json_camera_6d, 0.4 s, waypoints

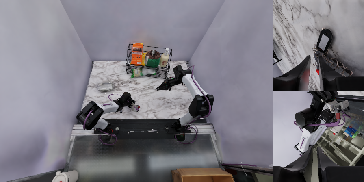R 168 -19 833, -84 31 45, 43 88 20, 8. L -57 76 1017, 49 -6 87, -37 89 27, 15. Camera 956, 1 -49 -87
{"right": {"position": [0.168, -0.019, 0.833], "rotation": [0.333, -0.357, 0.872, 0.428, 0.882, 0.198], "gripper": 0.008}, "left": {"position": [-0.057, 0.076, 1.017], "rotation": [0.785, 0.459, -0.415, -0.375, 0.886, 0.272], "gripper": 0.015}}

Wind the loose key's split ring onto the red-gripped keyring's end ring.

{"right": {"position": [0.168, -0.019, 0.833], "rotation": [0.334, -0.357, 0.872, 0.428, 0.882, 0.197], "gripper": 0.008}, "left": {"position": [-0.055, 0.065, 0.993], "rotation": [0.783, 0.463, -0.415, -0.381, 0.885, 0.269], "gripper": 0.015}}
